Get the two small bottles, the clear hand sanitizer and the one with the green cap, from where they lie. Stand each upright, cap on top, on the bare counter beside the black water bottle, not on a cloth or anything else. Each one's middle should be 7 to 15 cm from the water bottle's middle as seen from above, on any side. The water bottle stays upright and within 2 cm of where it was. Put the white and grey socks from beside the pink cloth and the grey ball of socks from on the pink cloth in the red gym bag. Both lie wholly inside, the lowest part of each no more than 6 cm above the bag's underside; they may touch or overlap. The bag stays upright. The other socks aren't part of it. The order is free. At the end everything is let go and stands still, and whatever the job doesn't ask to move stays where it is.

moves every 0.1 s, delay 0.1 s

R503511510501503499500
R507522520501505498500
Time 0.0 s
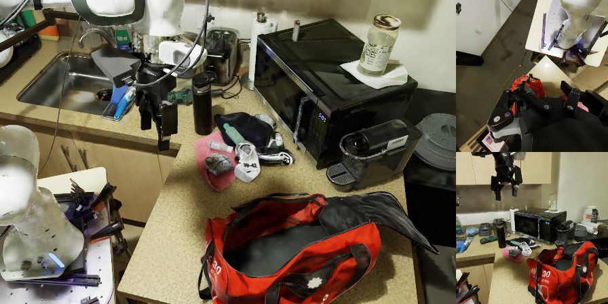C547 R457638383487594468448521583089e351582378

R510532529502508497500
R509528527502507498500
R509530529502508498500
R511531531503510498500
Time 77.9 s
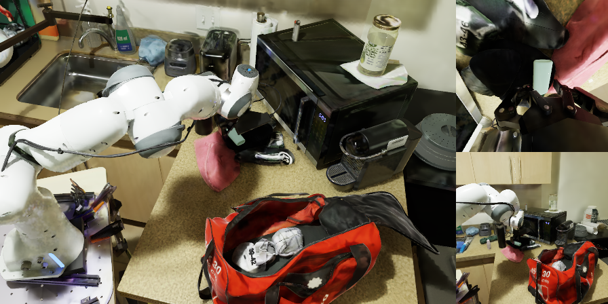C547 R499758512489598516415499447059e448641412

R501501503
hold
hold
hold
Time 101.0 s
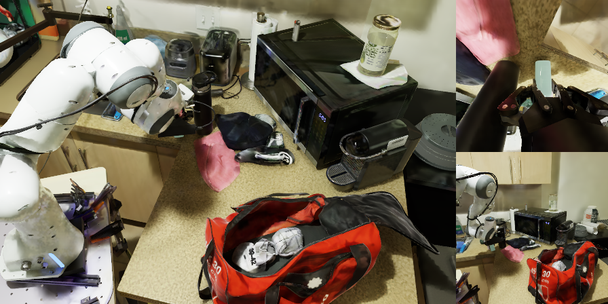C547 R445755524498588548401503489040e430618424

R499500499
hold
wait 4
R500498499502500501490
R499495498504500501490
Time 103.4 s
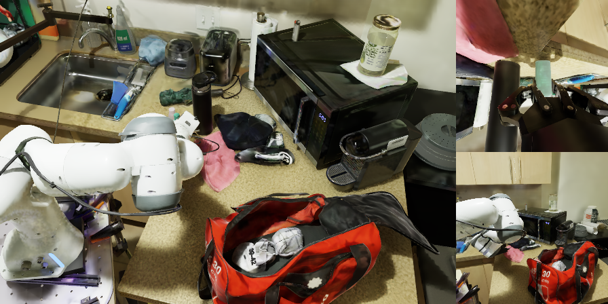C547 R446751519490555583401499488040e455655385

R501504507
R500504505
R500504503
R500503501
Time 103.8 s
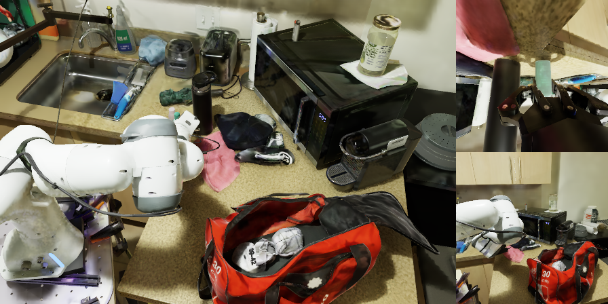C547 R446752521490554584401500487040e455656386

R501502498
R501501497
R500500497
R500500498
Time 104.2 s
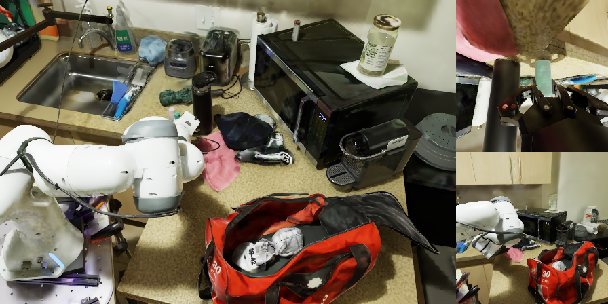C547 R446752521490554584401501488040e455657386

hold
hold
R499500498
R499501498
R499502498
R499502499
hold
R500502500
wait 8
R500502500500500500527
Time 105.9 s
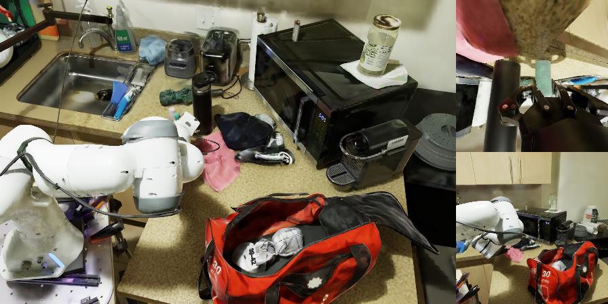C547 R446753521490554584401501488040e455658386

R500502500500500500527
R500502499500500500527
R500500500500500500519
R500498501501500500510
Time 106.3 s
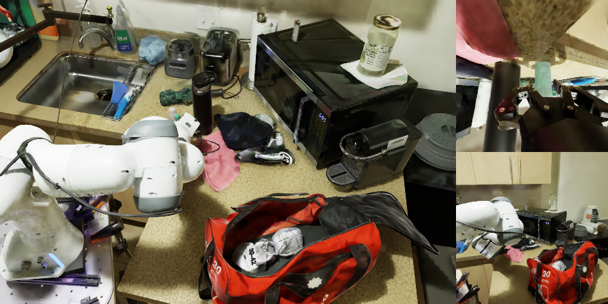C547 R446754521490555583401501487066e455658386

R500497501
R500497501
R500497501
R500498501
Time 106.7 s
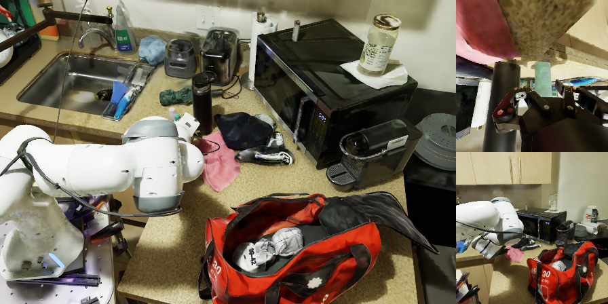C547 R446754521490554583401501487067e455658386

R500498501
R500498501
R500498501
R501493494
R501489488
R498474470499500501500
R493461453497500501500
R474453444490500500500
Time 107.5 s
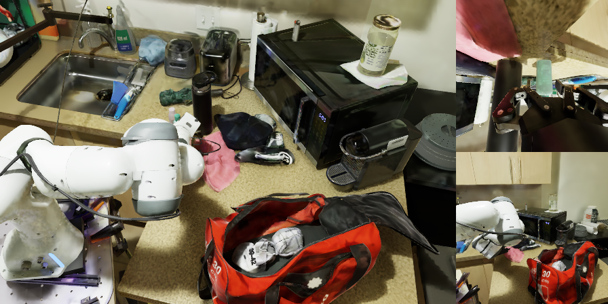C547 R448749518491553585401502488067e455653383

R457451441483499498500
R458465454482499498500
R452468455478499497500
R451468454475501496500e435374536
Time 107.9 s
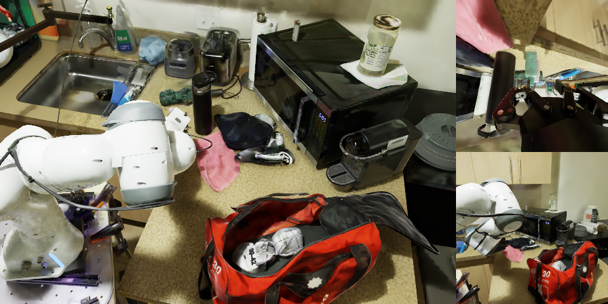C547 R437737507490559580401502486067e450633380

R464476461479502497500
R478486466483502497500
R492498472487503497500
R500505478491503499500
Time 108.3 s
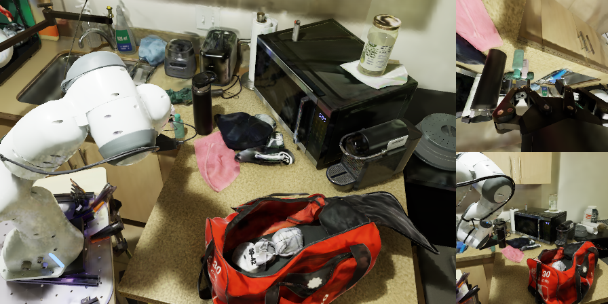C547 R428729501491568572401503485067e441614385

R500507484493503500500
R500507488494503501500
R500506490495502501500
R500504493496501500500
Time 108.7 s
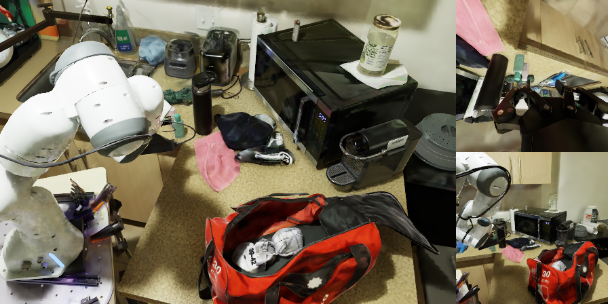C547 R428730498492571570401502487067e438609386

R500502497
hold
hold
hold
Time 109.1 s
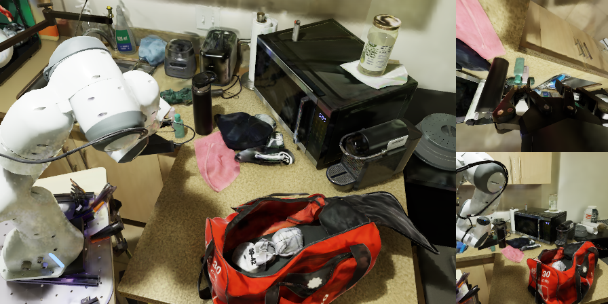C547 R428731497493573568401503487067e436608387

hold
hold
hold
hold
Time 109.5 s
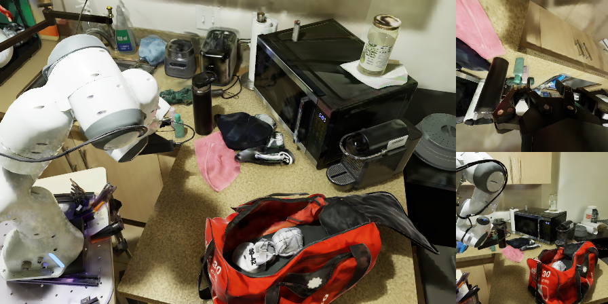C547 R428731497493573568401503487067e436607387

hold
hold
hold
hold
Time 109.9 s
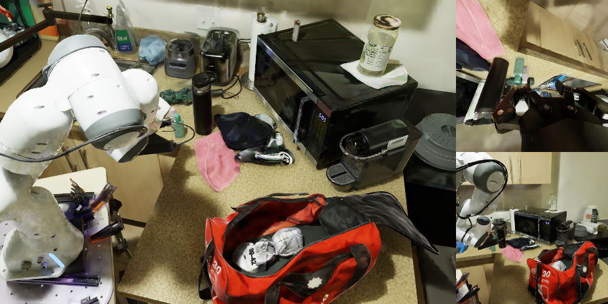C547 R428731497493573568401503487067e436607387

hold
hold
hold
hold
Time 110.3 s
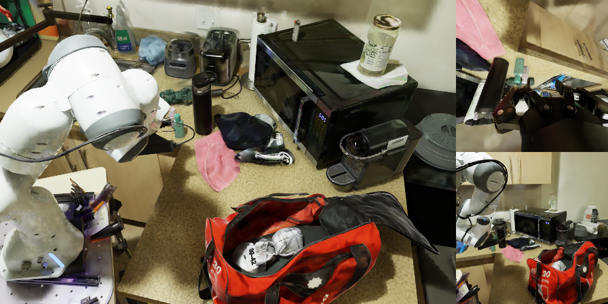C547 R428731497493573568401503487067e436607387

hold
hold
hold
hold
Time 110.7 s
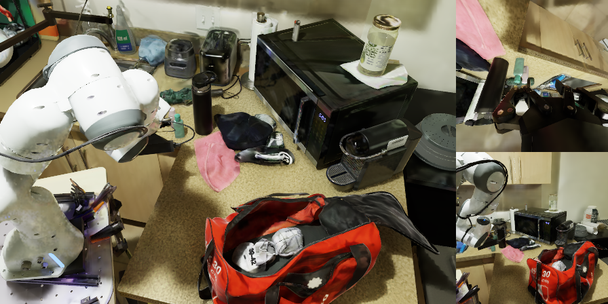C547 R428731497493573568401502487067e436607387

done
